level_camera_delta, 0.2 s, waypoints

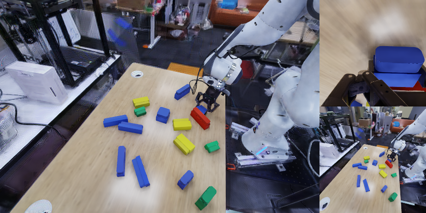R 283 677 626, -35 89 -30, 64 0 -77, 64. Camera 693, 4 72 69, 100 -5 0

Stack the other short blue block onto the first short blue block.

R500496499500501501460
